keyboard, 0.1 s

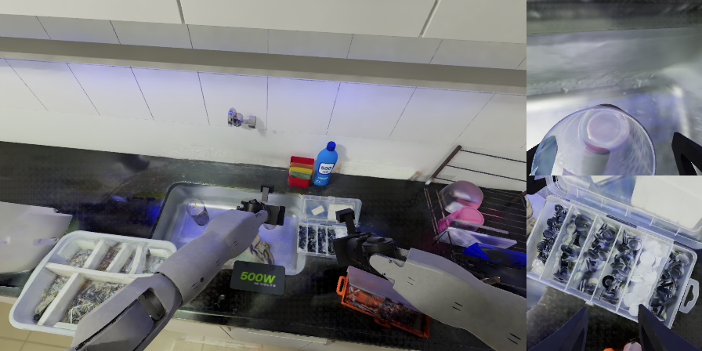R 225 729 286, -12 88 46, 96 0 26, 39. L 24 878 469, 28 85 45, 95 -17 -26, 89. Base. Head 0 54. Camera 820, 0 80 59, 100 0 0

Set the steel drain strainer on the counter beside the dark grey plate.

L> a6 r8 s4
